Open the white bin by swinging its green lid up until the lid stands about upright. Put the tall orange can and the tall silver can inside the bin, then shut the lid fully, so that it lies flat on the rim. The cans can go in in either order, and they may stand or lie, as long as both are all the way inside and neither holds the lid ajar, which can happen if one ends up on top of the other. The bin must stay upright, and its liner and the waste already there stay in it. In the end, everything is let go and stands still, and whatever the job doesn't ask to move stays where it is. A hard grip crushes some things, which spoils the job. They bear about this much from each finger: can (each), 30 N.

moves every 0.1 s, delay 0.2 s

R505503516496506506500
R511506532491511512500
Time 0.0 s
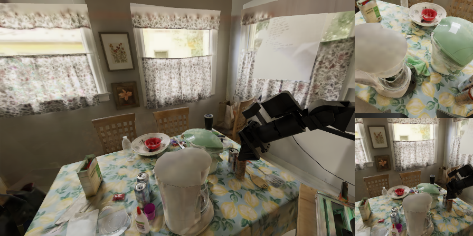C522 R557584356441563551565500576073

R519515553483519519500
R522527561476522523500
R521537564470523527500
R520540562468523530500
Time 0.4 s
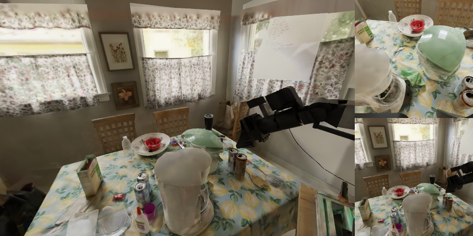C522 R563581374441553561578518560073

R519538560467523532500
R518534561467523533500
R514527563469523534500
R509520566473522534500
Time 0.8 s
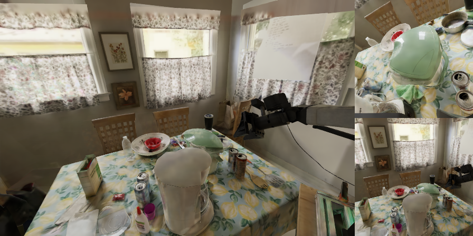C522 R572593398443553563580554527073

R501519559476518531500
R496522552477514528500
R490525544480509524500
R487526541482507521500
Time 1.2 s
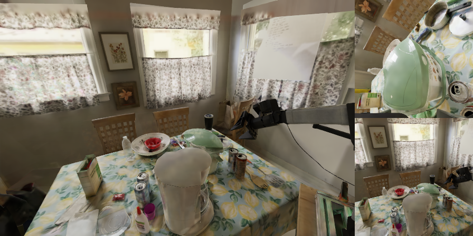C522 R575599420442548565562579497073

R484527538484504518500
R482529538485502517500
R480529534487500515500
R479530528488499514500
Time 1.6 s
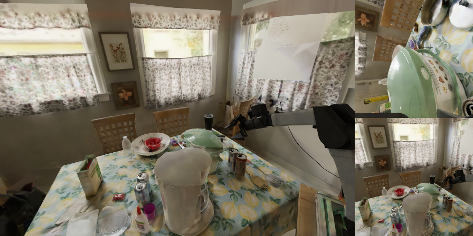C522 R570606434436545563546587483073

R485523515490499510500
R491516505493499506500
R494509500495499503500
R495508499497499502500
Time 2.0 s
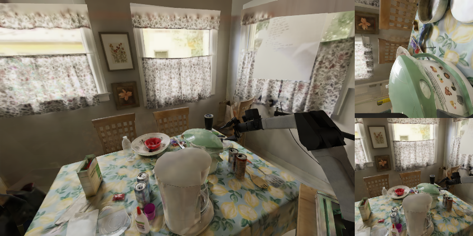C522 R566611442433543560536590476073

R496511499497499501500
R496513498496499501500
R496513498496499501500
R497512498497499500500
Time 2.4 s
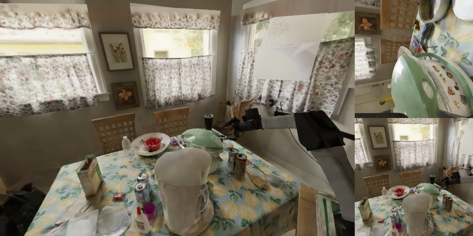C522 R566610442432542560535591476073

R497507499
R498501499
hold
hold
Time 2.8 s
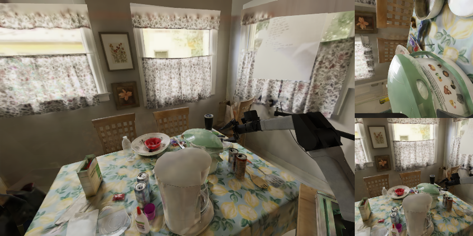C522 R565613442431543558535590474073

hold
hold
R500505503500499500500
R499512505500497500500
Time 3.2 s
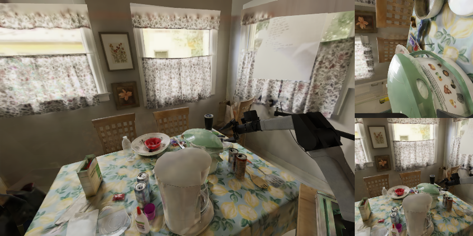C522 R565613442431544558535590474073

R499518506500496500500
R499523505499496500500
R496517504500497499500
R493508503
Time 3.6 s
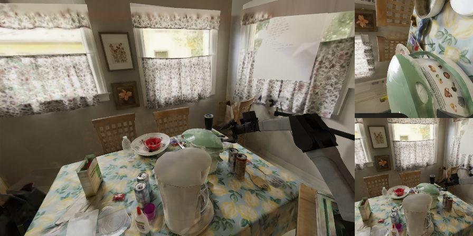C522 R563617444429543556535590474073

R489500502
R486498502
R485501502
R486505503
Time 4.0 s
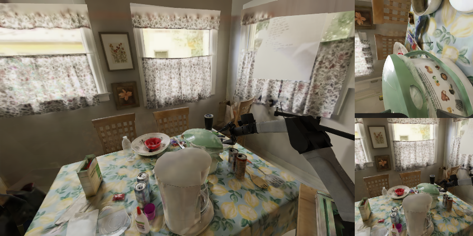C522 R560618444428543555535590475073

R493507504
R499507504
R503505504
R504504504
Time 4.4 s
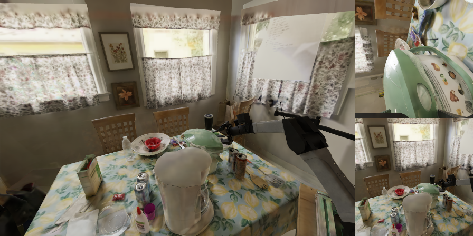C522 R556618444427542554536591477073

R504504504
R504504504
R503504503
R503503502
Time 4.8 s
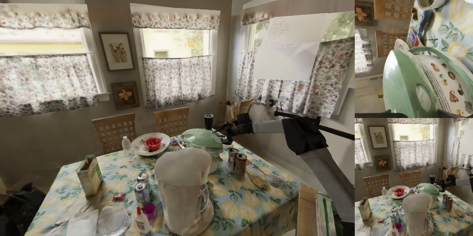C522 R556619444428543554536590477073

R502502502
R502501501
hold
hold
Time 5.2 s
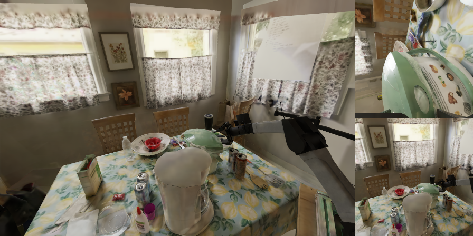C522 R557619445429543555536590476073

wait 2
R502493500
R505485501
R505478502502499500500
R506472503505499500500
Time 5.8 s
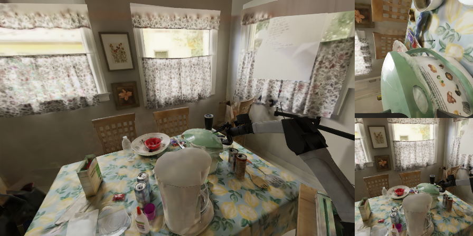C522 R557619444429545554537589474073

R506465501509500500500
R505456499513500499500
R502442495520500497500
R498429491525500494500
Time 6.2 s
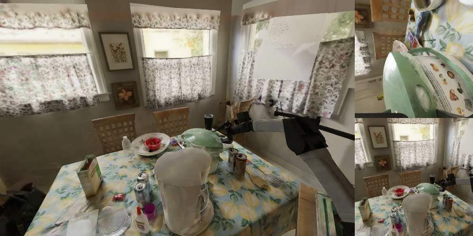C522 R557617445429545554537589474073

R491419485530499490500
R484418480533497487500
R474425475534496484500
R468434470533495482500
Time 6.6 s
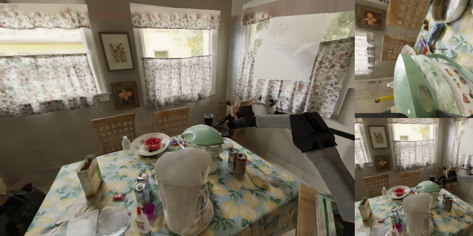C522 R557600445433537565544590494073

R464446466532496479500
R465452465531497478500
R466459465531498477500
R468461466531500477500
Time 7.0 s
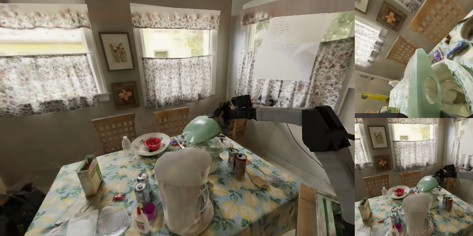C522 R545584437436529571559578522074

R470467467530501476500
R472471468528502476500
R475476470525502475500
R478478472523503475500
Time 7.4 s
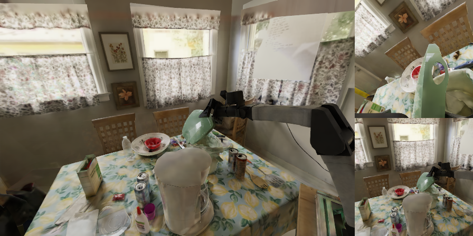C522 R531577428439523576573554542074

R483480476520503477500
R487475481519503481500
R490472485518503484500
R490476486517503485500
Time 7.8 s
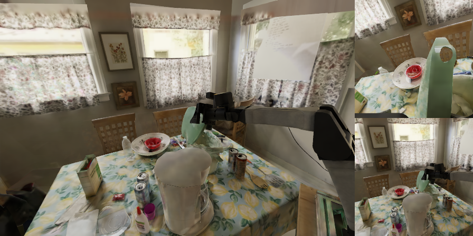C522 R520577419444524579582528550074

R490482488514502486500
R489486489511501488500
R501489492508501491500
R512495493505501494500
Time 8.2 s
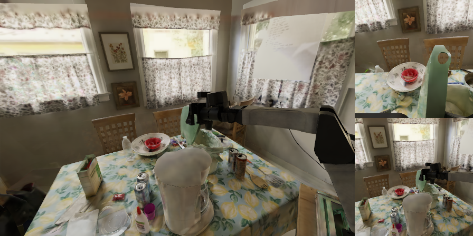C522 R515572415447521583585511551074

R519497483504501496500
R523496470503500497500
R526485456504500499500
R524475445505499501500
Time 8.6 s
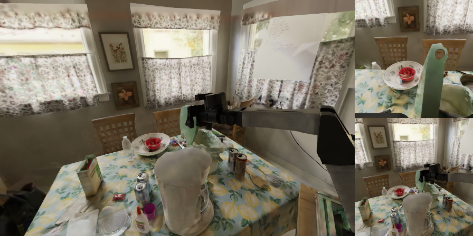C522 R518577412450524583586506550074

R526475447504499501500
R530482454502500499500
R544496481497501494500
R556509501491501489500
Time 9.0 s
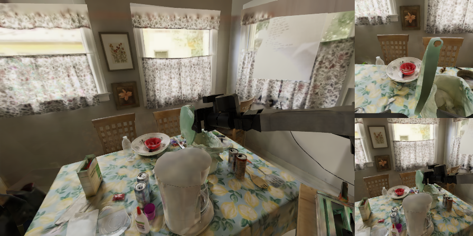C522 R524572396449522583586505552074

R557518518487500488500
R554519527486499488500
R537515530486496491500
R521520531484494491500
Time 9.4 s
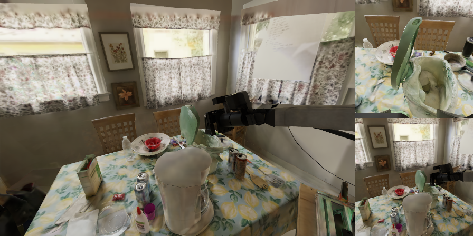C522 R544581399460545580589499546074

R512526527484493492500
R509526524486493493500
R504511514493494497500
R500497507499495500500
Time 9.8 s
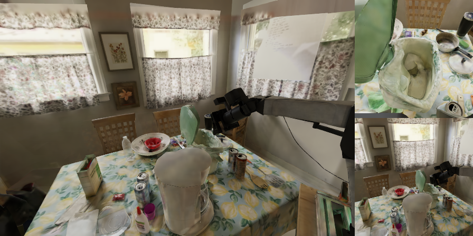C522 R552591409465565567589499546074

R498489501502495501500
R499489500502496501500
R500493499502497500500
R501495499501497500500
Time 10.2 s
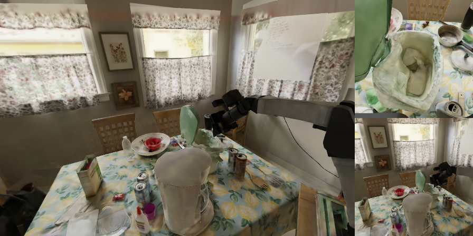C522 R552592411464567565588500548074

R501495499
R501495500
R502495500
R502495501
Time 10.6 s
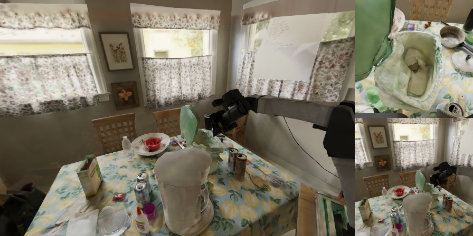C522 R551592411462567564586500551074

R502495501
R501495500
R501496500
R501497499
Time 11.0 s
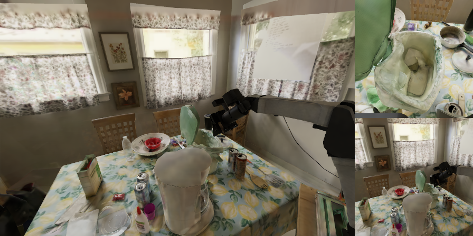C522 R552591411462567564586500551074

R501497499
R501497499
R501497499
R501498499
R500498499
R501498499
R501498499
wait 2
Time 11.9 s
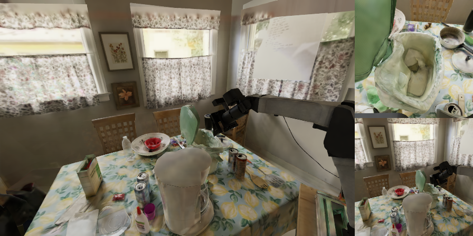C522 R552591411462566565586500551074

R500503500
R500503500
R500503500
R514509495
R529515489498501499500
R551523481496502498500
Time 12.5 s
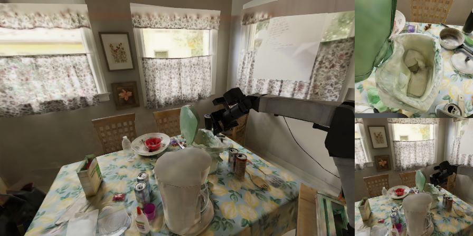C522 R553590411462565565586500551074

R562527477496501497500
R566530474495500497500
R565532473495499497500
R553536477496498497500
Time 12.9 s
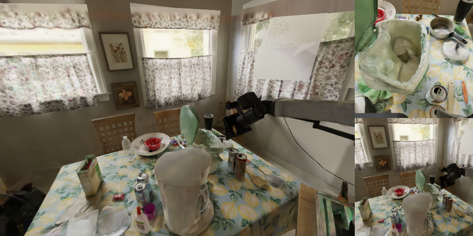C522 R574598403467569564589501545074

R543541481496497497500
R526543487496496498500
R516544490496496498500
R507545494497496499500
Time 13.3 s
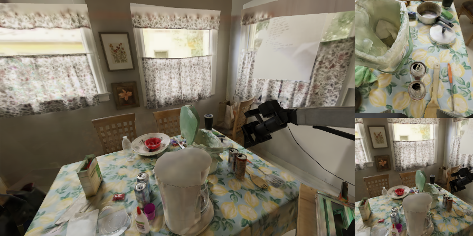C522 R591608398470571563590500543074

R502547496497496499500
R500548498497497499500
R498552498495498498500
R499545496493498498500
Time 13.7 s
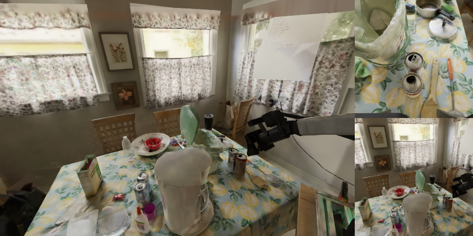C522 R593618398468569565589500545074

R500533494493498498500
R499521495496498498500
R499516497497498499500
R500517495496499498500
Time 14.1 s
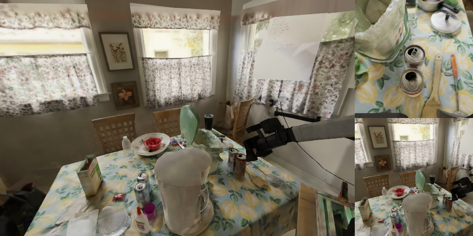C522 R593624398468571563589500545074

R500518495496499498500
R500516496496499499500
R499512497497499499500
R499504499
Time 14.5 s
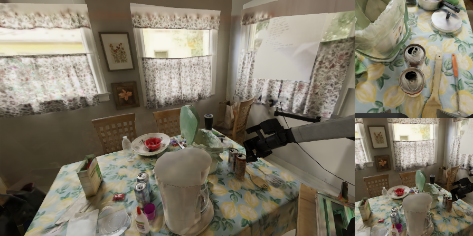C522 R593628397468573561589500545074

hold
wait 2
R494503509
R488506518
R484506527
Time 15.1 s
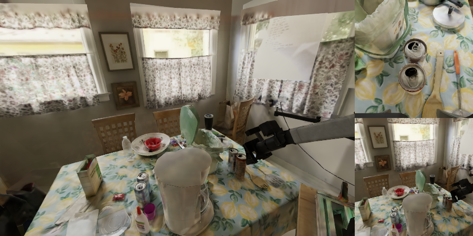C522 R593629397469574560589501546074

R481497535
R481490534505501501500
R485488530505501501500
R488490524503502501500
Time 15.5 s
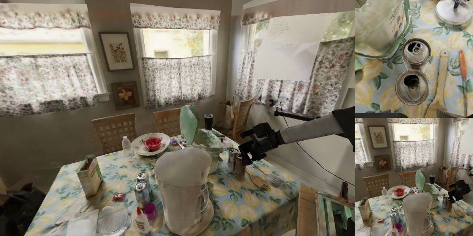C522 R589635404468575557588501547074

R489491522503502501500
R491491516502502501500
R493491510502502501500
R495491508502503501500
